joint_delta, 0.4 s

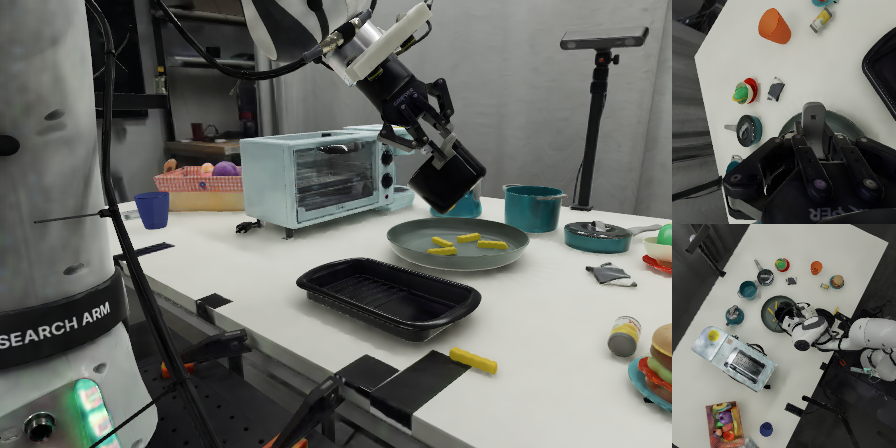R joints -9 2 22 -135 -63 132 2, 547 -6 203, 33 -59 -73, -73 33 -60, 25. Camera -63 -396 279, 67 70 -26, 72 -70 -4

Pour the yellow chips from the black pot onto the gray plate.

R538360481341865638371475
